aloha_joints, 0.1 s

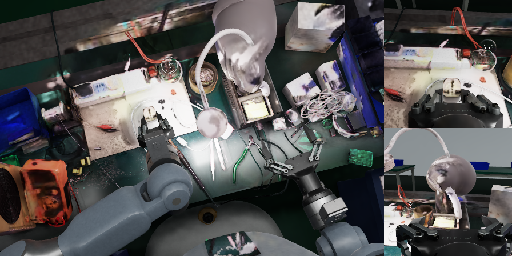R joints -123 80 35 135 7 7 -3, 309 -209 162, 96 13 -23, 14 -99 2, 103. L joints 32 -53 41 -119 -80 10 -81, 444 90 45, 71 5 -70, 7 -100 0, 32. Camera 183 39 1108, 19 -5 -98, -24 -97 0
[0.565, -0.928, 0.715, -2.070, -1.399, 0.181, -1.417, 0.31, -2.153, 1.393, 0.603, 2.350, 0.124, 0.125, -0.051, 1.00]

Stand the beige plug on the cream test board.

[0.579, -0.932, 0.729, -2.048, -1.378, 0.164, -1.399, 0.00, -2.153, 1.393, 0.603, 2.350, 0.124, 0.125, -0.051, 1.00]
